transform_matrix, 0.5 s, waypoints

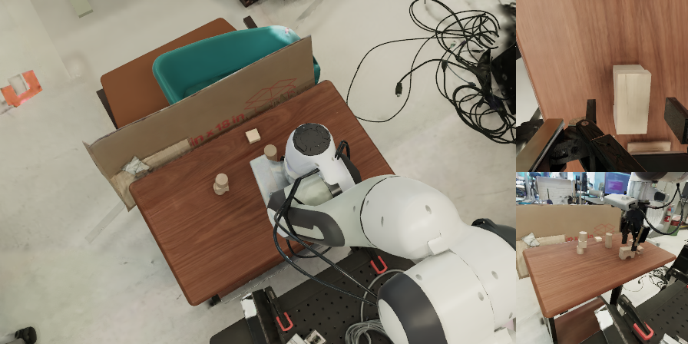R 517 -22 57, -1 0 -100, 99 -14 -1, 62. Camera 246 237 1331, 27 -15 -95, -47 -88 0
matrix: 0.135 0.991 -0.011 0.517 0.991 -0.135 0.002 -0.022 0.000 -0.011 -1.000 0.057; gripper: 0.062

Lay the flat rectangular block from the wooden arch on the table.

matrix: 0.138 0.990 -0.005 0.521 0.990 -0.138 0.002 -0.022 0.001 -0.005 -1.000 0.044; gripper: 0.058
